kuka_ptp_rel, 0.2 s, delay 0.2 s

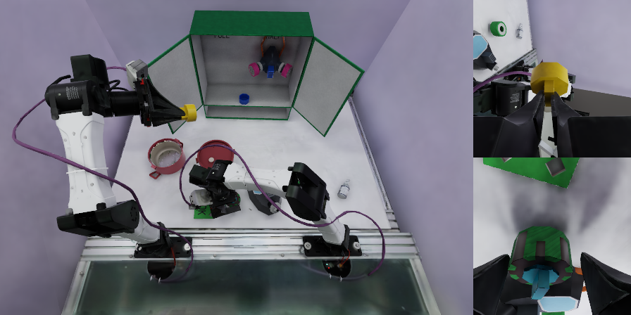R joints 68 125 101 -65 0 -38, 164 60 40, -1 2 -100, 96 29 0, 81. L joints 10 87 116 -85 69 -25, 263 183 429, 35 -89 -31, -4 -34 94, 9. Camera -107 37 850, 49 0 -87, -1 -100 0

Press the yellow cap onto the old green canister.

R: PTP_REL {A1 0.00, A2 0.11, A3 0.17, A4 -0.07, A5 0.00, A6 -0.07}
R: GRIP(81.6)
L: GRIP(0.0)
